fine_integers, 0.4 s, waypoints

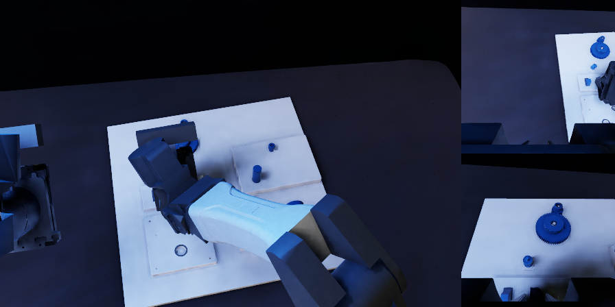R 481 28 27, 77 5 -64, 7 -100 0, 24. L 346 210 190, 63 1 -78, 2 -100 0, 23. Camera -3 3 823, 57 -9 -82, -15 -99 0
48134,2836,2748,-28153,-1014,-13214,2387,34606,20997,18998,-29561,-257,-10452,2266

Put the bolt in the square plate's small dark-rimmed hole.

49730,773,9742,-26853,-1349,-14461,2372,34616,21017,18983,-29547,-254,-10450,2274
